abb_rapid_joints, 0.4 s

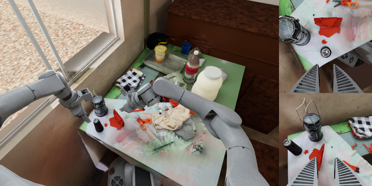R joints -20 -28 -64 -97 108 -63 -48, 577 83 187, 41 37 -83, 66 -75 -1, 44. L joints -29 58 126 -98 -53 54 -46, 523 297 175, 6 -13 -99, -87 -50 1, 34. Camera -5 10 1025, 63 -2 -78, -6 -100 -2
T_ROB_R: MoveAbsJ [-20.4,-27.7,-64.3,-96.6,107.7,-63.5,-47.7], vmax, fine, tool0;
T_ROB_R: g_MoveTo 44.1;
T_ROB_L: MoveAbsJ [-29.4,57.9,126.0,-97.9,-53.4,54.1,-45.8], vmax, fine, tool0;
T_ROB_L: g_MoveTo 34.0;

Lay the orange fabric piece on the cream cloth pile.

T_ROB_R: MoveAbsJ [-19.3,-20.6,-71.6,-87.3,106.2,-56.3,-48.4], vmax, fine, tool0;
T_ROB_R: g_MoveTo 45.7;
T_ROB_L: g_MoveTo 35.8;
